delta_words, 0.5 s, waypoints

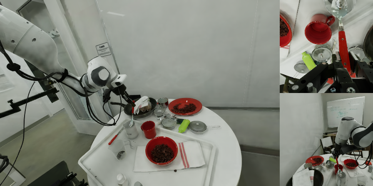R -125 331 626, 36 93 11, -29 0 96, 17. Camera 566, -10 39 92, 97 24 0

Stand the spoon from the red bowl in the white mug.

R left 17 down 43 near 7 cw 1 close 17
